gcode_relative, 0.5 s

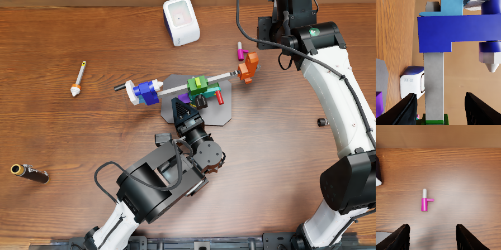R 511 -170 226, 64 1 -77, 1 -100 0, 42. L 359 66 117, 88 48 0, -2 4 100, 43. Camera 49 44 896, 31 -1 -95, -2 -100 0

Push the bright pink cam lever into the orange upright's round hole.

T1 G91 G1 X0.0 Y0.0 Z0.0 A0.0 B0.0 C0.0 S42.4
T2 G91 G1 X-0.2 Y0.3 Z-0.6 A0.1 B-0.1 C0.1 S42.1
